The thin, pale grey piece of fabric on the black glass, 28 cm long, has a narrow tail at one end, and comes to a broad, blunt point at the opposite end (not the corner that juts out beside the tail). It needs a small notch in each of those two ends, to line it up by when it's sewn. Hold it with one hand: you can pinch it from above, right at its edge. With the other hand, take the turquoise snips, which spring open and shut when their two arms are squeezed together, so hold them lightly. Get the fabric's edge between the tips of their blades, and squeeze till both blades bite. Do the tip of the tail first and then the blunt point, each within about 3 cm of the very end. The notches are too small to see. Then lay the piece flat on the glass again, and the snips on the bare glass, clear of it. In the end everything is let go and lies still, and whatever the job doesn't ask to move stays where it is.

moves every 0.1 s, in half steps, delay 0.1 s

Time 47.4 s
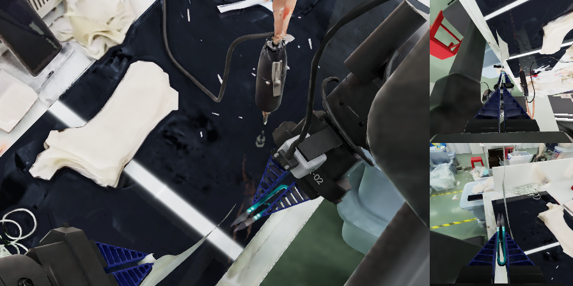C568 R513696304435556449438500579018e618676329 L482668283553578533448500585009e459598198

R465462476489498512500 L500506500
R464460477489496512500
R462462479490498510500
R465464479492498512500
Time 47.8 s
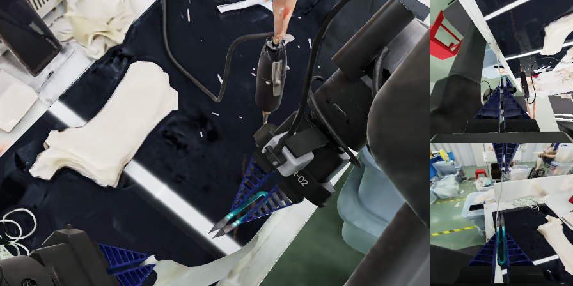C568 R506687300431547444437500578018e612678329 L482670283554578533448500585009e459599198

R471470481493498510500 L499500499
R478476485493498507500
R490486490
R491490492497498503500
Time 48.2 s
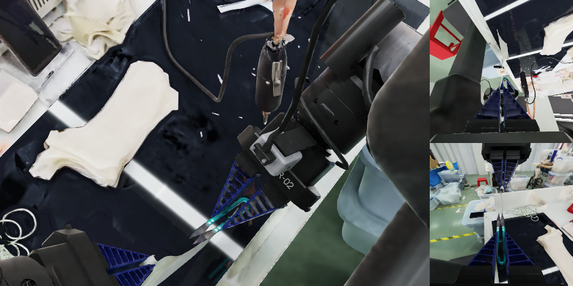C568 R500682297429539442436500577018e607680328 L482670283554578533448500585009e459599198

R488488492
R488488492497500503500
R493492493e498498511 L500498500
R493494493497500503500e501496514
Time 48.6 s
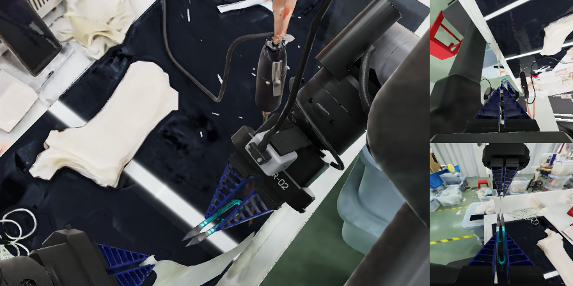C568 R498679296429537441436500577018e605681329 L482670283554578533448500585009e459599198

R494494495
R494494495499498501500
R494494495497498503500
R496496496
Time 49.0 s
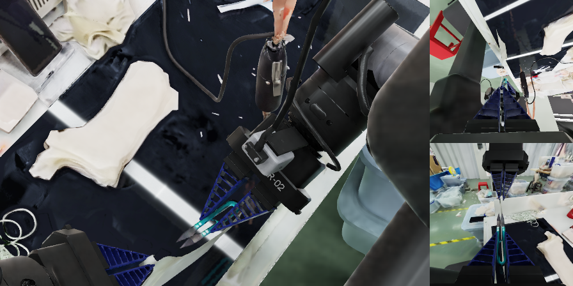C568 R497678295428535440436499577018e604680330 L482669283554578533448500585009e459599198

hold
hold
hold
hold
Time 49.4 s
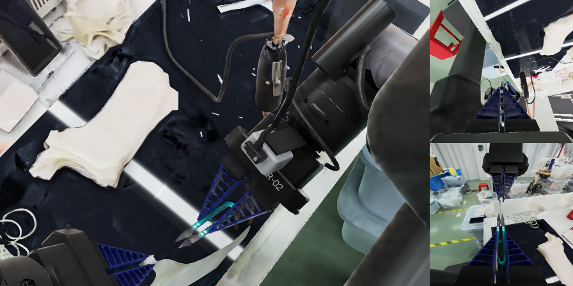C568 R496677295428534440436499576018e604680330 L482669283553578533448500585009e459599198

hold
hold
hold
hold
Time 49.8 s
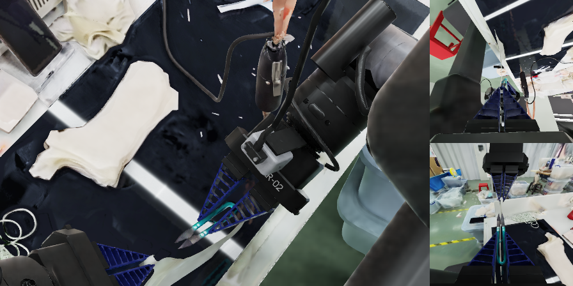C568 R496677294428534439435499576018e604680330 L482669283554578533448500585009e459599198

hold
hold
hold
hold
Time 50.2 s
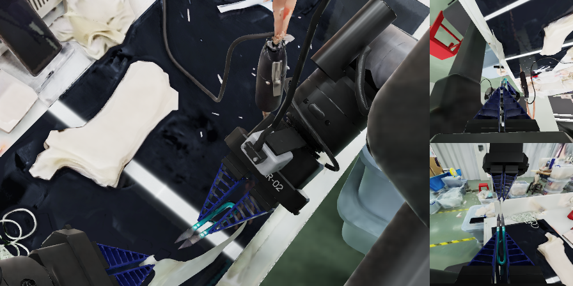C568 R496677294428534439435499576018e604680330 L482669283554578533448500585009e459599198

hold
hold
hold
hold
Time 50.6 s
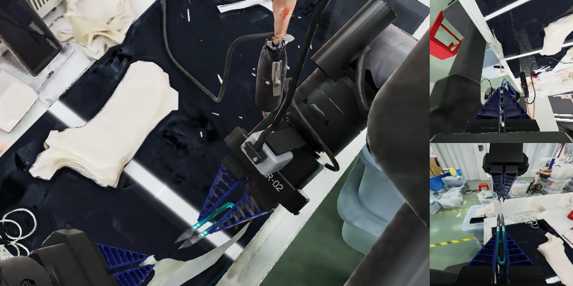C568 R496677294428534439435499576018e604680330 L482669283554578533448500585009e459599198

hold
hold
hold
hold
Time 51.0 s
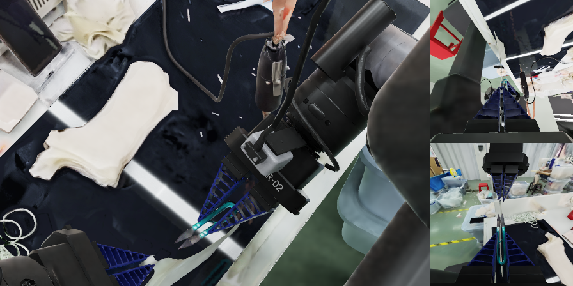C568 R496677294428534439435499576018e604680330 L482669283554578533448500585009e459599198

hold
hold
hold
hold
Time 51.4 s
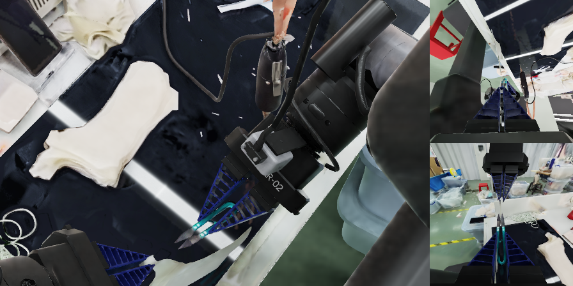C568 R496677294428534439435499576018e604680330 L482669283554578533448500585009e459599198

hold
hold
hold
hold
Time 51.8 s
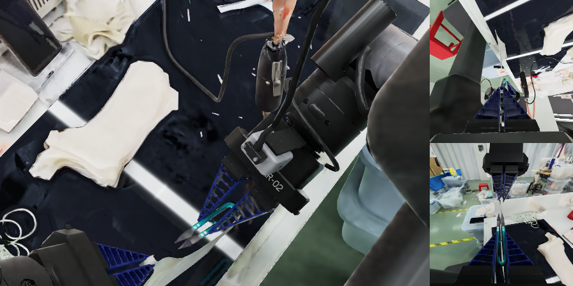C568 R496677294428534439435499576018e604680330 L482669283554578533448500585009e459599198

hold
hold
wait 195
R494502497
R488502495
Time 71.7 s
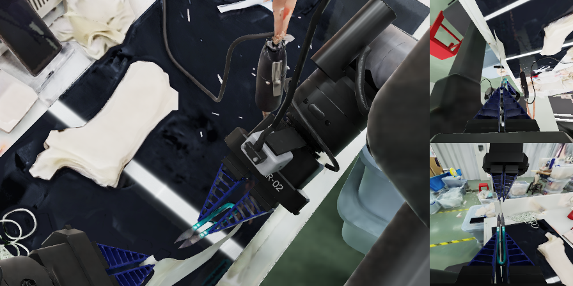C568 R496677294428534439435499576018e603680330 L482669283554578533448500585009e459599198

R486502492
R486502492
R491502495e494496516
R491502495e495496517
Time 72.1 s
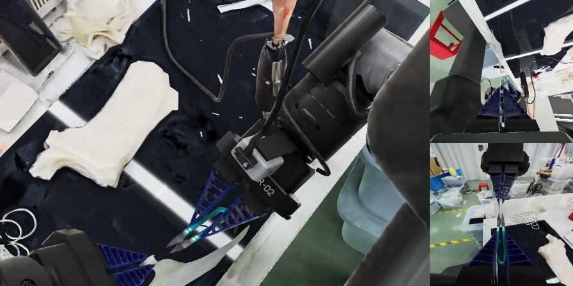C568 R494677293428534439435499576018e601681330 L482669283554578533448500585009e459599198

R491506495
R491504495
R491502495
R490502493
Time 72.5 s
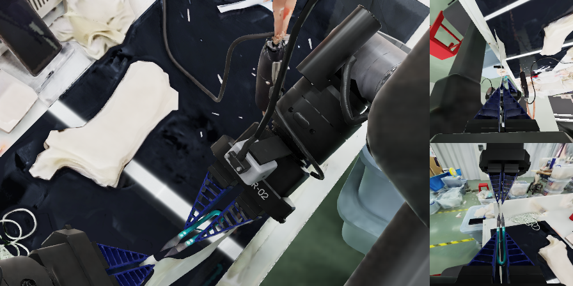C568 R492678292428534439435499576018e600681332 L482669283554578533448500585009e459599198

R491500495
R497500497e498496514
Re501496514
hold
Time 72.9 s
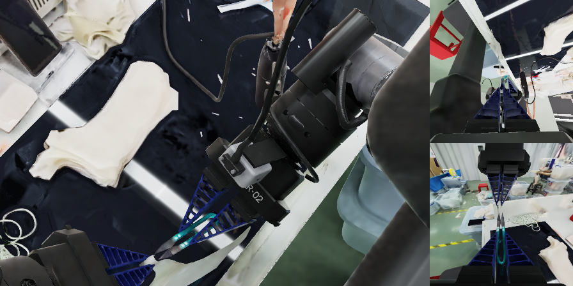C568 R491678291428534439435499576018e599681332 L482669283554578533448500585009e459599198

hold
hold
hold
hold
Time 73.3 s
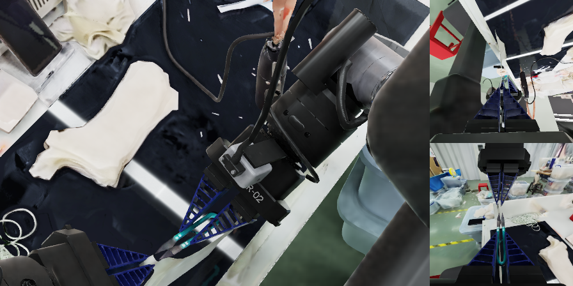C568 R491678291428534439435499576018e599680333 L482669283554578533448500585009e459599198

hold
hold
hold
hold
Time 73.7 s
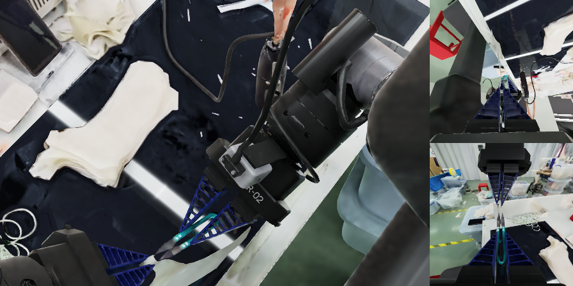C568 R491678291428534439435499576018e599680333 L482669283554578533448500585009e459599198

hold
hold
hold
hold
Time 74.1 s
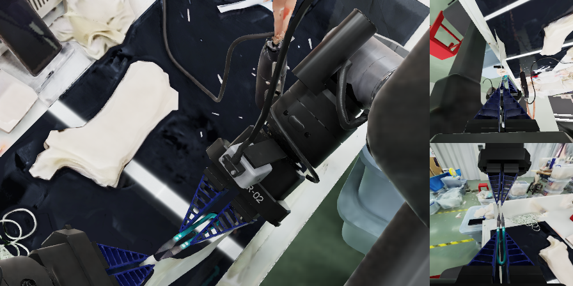C568 R491678291428534439435499576018e599680333 L482669283554578533448500585009e459599198

hold
hold
hold
hold
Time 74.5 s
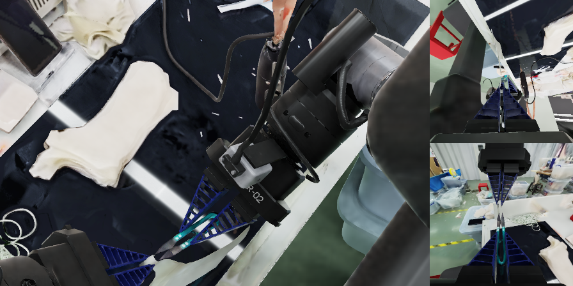C568 R491678291428534439435499576018e599680333 L482669283554578533448500585009e459599198

hold
hold
hold
hold
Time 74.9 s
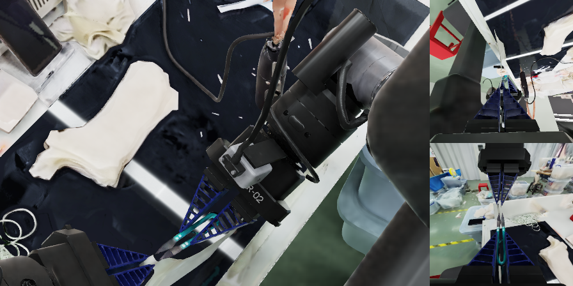C568 R491678291428534439435499576018e599680333 L482669283554578533448500585009e459599198

hold
hold
hold
hold
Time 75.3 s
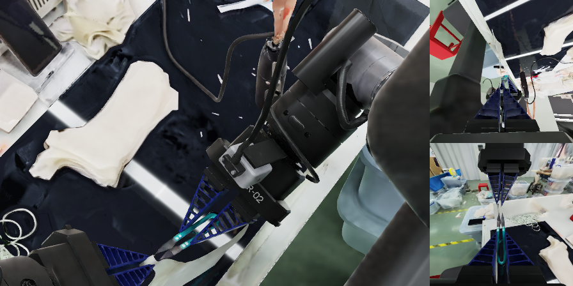C568 R491678291428534439435499576018e599680333 L482669283554578533448500585009e459599198

hold
hold
hold
hold
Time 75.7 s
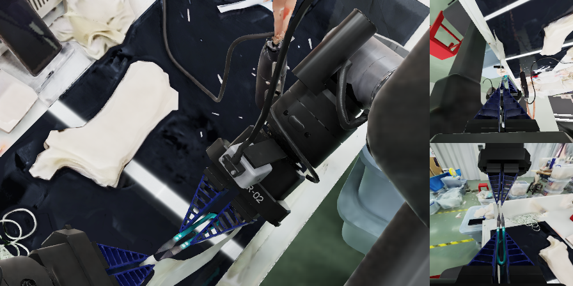C568 R491678291428534439435499576018e599680333 L482669283554578533448500585009e459599198

hold
hold
hold
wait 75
R500500500500500500490
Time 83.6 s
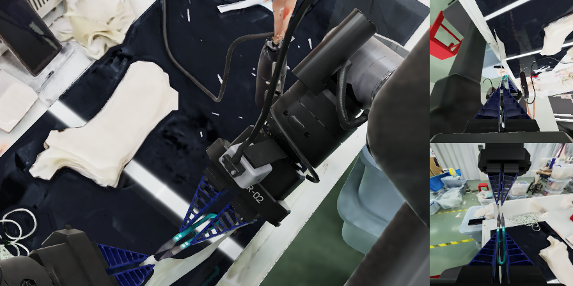C568 R491678291428534439435499576018e599680333 L482669283554578533448500585009e459599198

R500500500500500500490
R500498500500500500493
R501498501500500500493
R501498501500500500504
